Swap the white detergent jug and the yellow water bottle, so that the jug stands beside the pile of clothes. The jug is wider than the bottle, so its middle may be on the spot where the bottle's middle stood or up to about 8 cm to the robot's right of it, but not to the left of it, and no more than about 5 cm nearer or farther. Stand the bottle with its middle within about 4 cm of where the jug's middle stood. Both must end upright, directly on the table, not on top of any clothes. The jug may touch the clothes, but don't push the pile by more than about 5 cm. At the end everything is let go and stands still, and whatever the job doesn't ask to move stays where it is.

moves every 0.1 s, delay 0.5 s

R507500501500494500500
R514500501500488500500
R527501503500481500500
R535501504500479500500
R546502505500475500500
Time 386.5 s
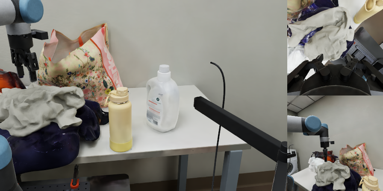C522 R396576483500600502576501435085

R551502505499474500500
R554502505499471500500
R555502506499470500500
R555502505500469500500
R555502506500469500500
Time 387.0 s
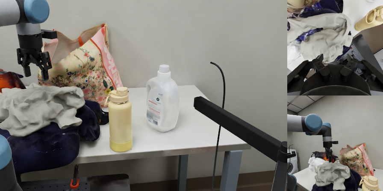C522 R406576484500600502589501454085

R554501505500468500500
R555502506500467500500
R555502505500468500500
R555502505500469500500
R554502505499471499500
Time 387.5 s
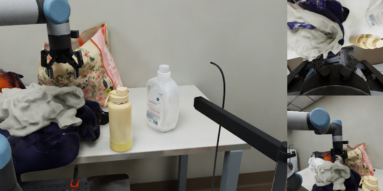C522 R431577487500600501600500499085

R555502505499472499500
R548502505499474500500
R541502504500476500500
R527502503500479500500
R520502501500482500500
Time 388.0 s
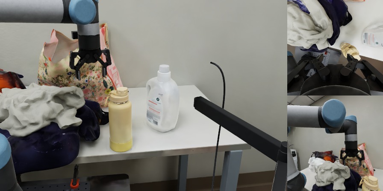C522 R455577490500600501588500547085

R510501500500489501500
R505501499500496501500
hold
hold
hold
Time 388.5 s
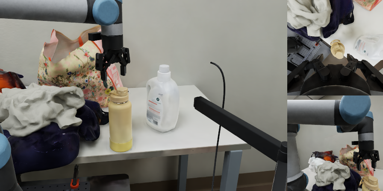C522 R474578492500600500564499576085

R503511503
R507520507
R506532506
R502537503
R499541500
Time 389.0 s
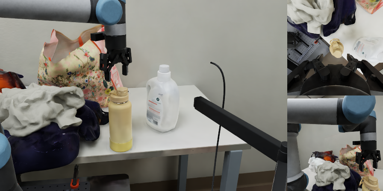C522 R476578492500600501559500580085

R499541500
R498532500
R498522499
R498509499499500500494
R498504499499500500494
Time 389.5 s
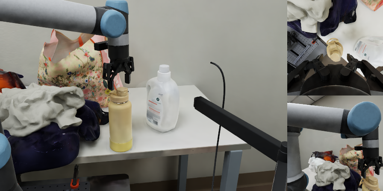C522 R478588494500600501560500580085

R498500500499500500460
R499498500500499500460
R499498500500499500460
R499499500500500500460
R499500500500500500460
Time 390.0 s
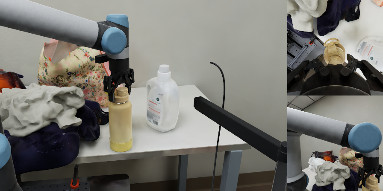C522 R478598494500600500560500580081

R499500500500500500460
hold
R499492500
R500485500
R500474509
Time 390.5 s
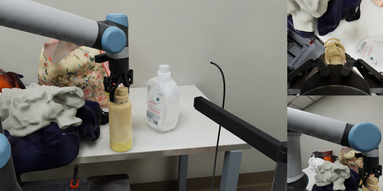C522 R478598494500600500559500581068

R501469518
R502472539500502500490
R502481553
R502492564500503500490
R502497565500503500490
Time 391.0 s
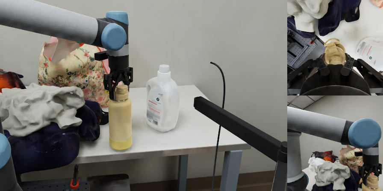C522 R478595494500600500559500581068

R503500565500504500490
R503500566500504500490
R503500565500504500490
R502500566500503500490
R502501565500503500490
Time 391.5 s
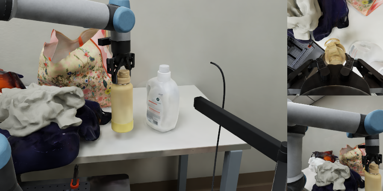C522 R479586514500600500561500579068

R502503566
R502510557500502500490
R502515549
R501522531
R500524520
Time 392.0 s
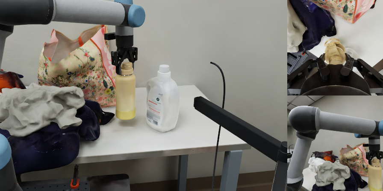C522 R480586543500600500566500575068

R499522507
R499518503
R499513500
R499510500
R499506500
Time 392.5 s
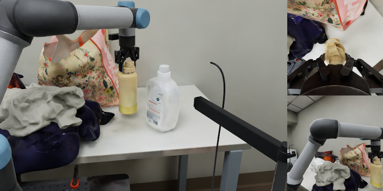C522 R481591565500600500568500574068

R499505500
R499504500500501500517
R499503500500501500517
R499502500500500500517
R499501500500500500511
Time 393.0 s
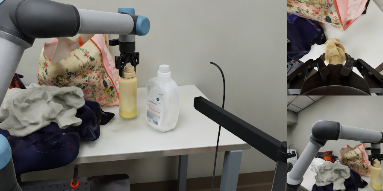C522 R481597566500600500568500574068

hold
hold
hold
hold
R500491500
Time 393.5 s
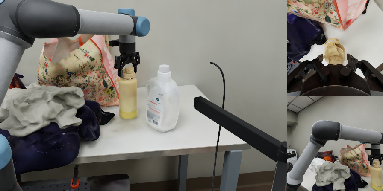C522 R481598566500600500568500573085

R500483500
R500466499
R501456499
R508443495
R514439492
R531450481
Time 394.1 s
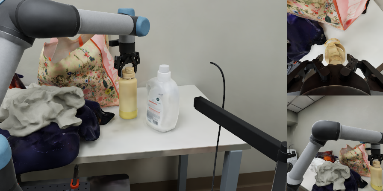C522 R481597566500600500568500573085

R543465473
R554485465
R556492464
R557497463
R557498463
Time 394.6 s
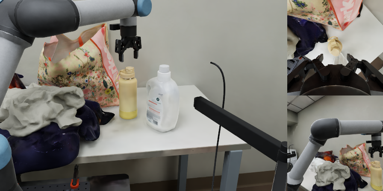C522 R484576564500600500568500573085

R549499468
R542500473
R529500481
R522500486
R511500493
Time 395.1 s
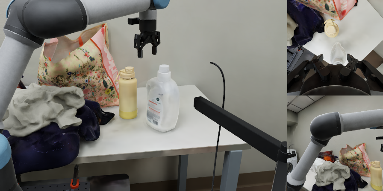C522 R507571549500600500568500573085

R506500497
R502501500
R502501500
hold
hold
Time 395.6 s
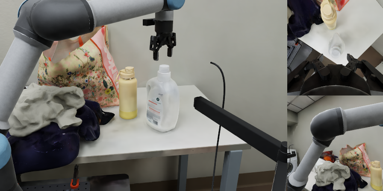C522 R522571540500600500568500573085

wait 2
R501512499
R501524499
R501539499
R500544499
R499535499
R499522499
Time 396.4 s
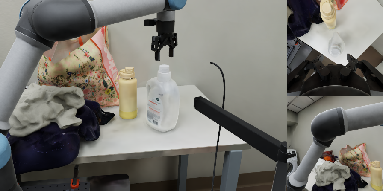C522 R523571539500600500568500573085

R499506500500499500483
R499502499500499500483
R499498499500500500460
R499498500500500500460
R499497500500500500460
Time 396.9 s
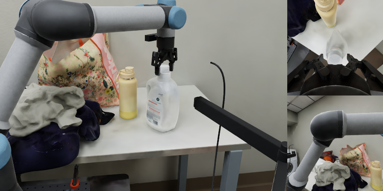C522 R523587539500600500568500573085

R499498500500500500460
R499500500500500500460
R499500500500500500460
R499495500500500500460
R499490500
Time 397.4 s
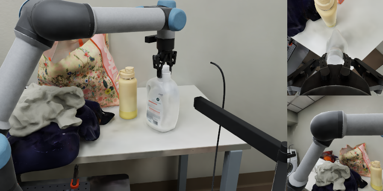C522 R523588539500600500568500573055

R497480498
R496474496500498500490
R488472486500492499490
R481474478501487499490
R473481469501481499490
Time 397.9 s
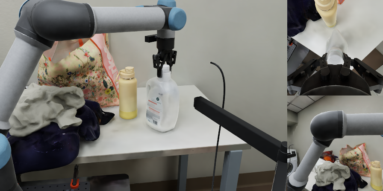C522 R523587539500600500568500574054

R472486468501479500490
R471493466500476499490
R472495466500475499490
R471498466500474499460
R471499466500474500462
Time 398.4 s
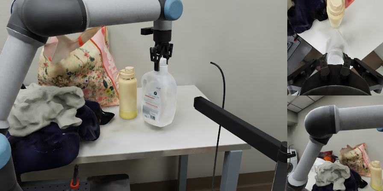C522 R518578533499600500559501580053

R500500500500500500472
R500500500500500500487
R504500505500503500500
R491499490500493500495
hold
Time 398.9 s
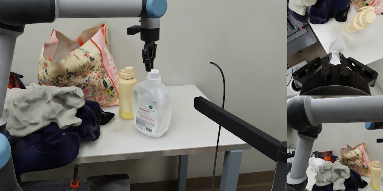C522 R505576519500600500525500597020

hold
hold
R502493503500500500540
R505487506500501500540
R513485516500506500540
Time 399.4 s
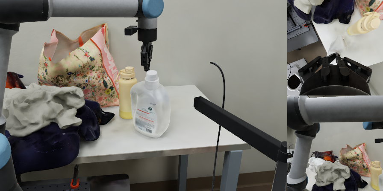C522 R504575517500600500521500598005

R519489524500511500540
R518495525500514500540
R513498519500514500540
R506501510500509500533
R502500505500504500521
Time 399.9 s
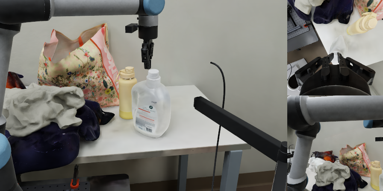C522 R505573519500600500522500598023

R499501501500500500510
R499500501
hold
hold
hold
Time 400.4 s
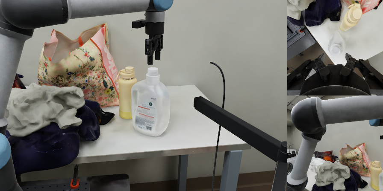C522 R511571526500600500539500592080

hold
R499512504
R497524508
R497540507
R498546503
R500539500
R500526500
R500511500499500500483
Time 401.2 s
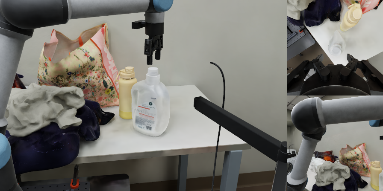C522 R511573527500600500539500592085

R499506499499500501483
R500502499500500501460
R500501500500500500460
R501500500500500500460
R500500499499500500460
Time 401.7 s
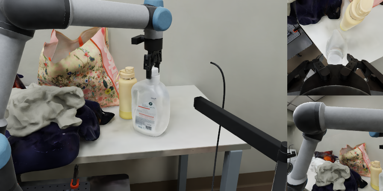C522 R510587529500600500539500592084

R500501499500500500460
R500501499500500500460
hold
hold
hold
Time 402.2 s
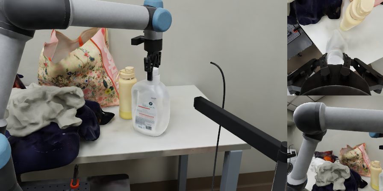C522 R510587529500600500539500592054

hold
R501494500
R501487500
R496475494500495500490
R491469487500491500490
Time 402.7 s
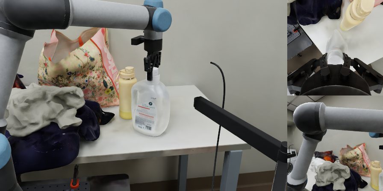C522 R510587529500600500539500592053

R479470471500483500490
R470477459500479499490
R462488450501475499490
R462495449501475499490
R467506456501477500490
R472512462500480500490
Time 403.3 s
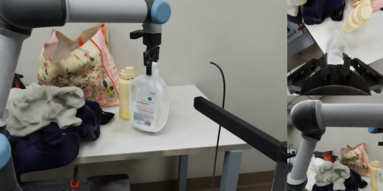C522 R508580525499600500532501595053

R483518476500488499490
R489521485500494499490
R497519495
R498515498
R500508500
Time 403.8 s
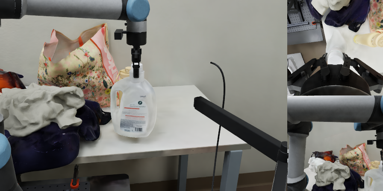C522 R492578505499600500496500600053

R500506500
R500503500
R500502500
R500501500500500500532
R500500500500500500532
